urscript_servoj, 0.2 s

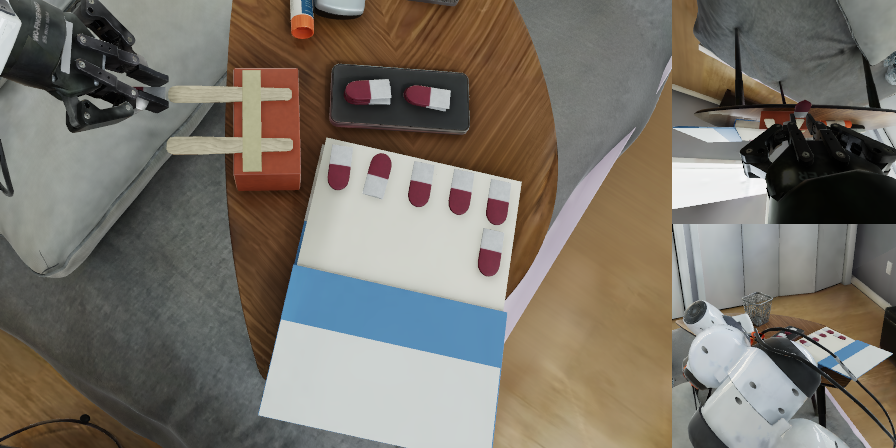R joints 59 35 -82 -121 0 146 66, 581 -277 47, 11 -62 -78, 99 16 1, 25. Camera 299 -480 629, 27 0 -96, 10 -99 3
servoj([1.0245, 0.6084, -1.4252, -2.1124, -0.0042, 2.5417, 1.1513])
rq_move(184)

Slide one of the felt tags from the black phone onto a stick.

servoj([1.0140, 0.5997, -1.4194, -2.1010, -0.0039, 2.5340, 1.1432])
rq_move(255)
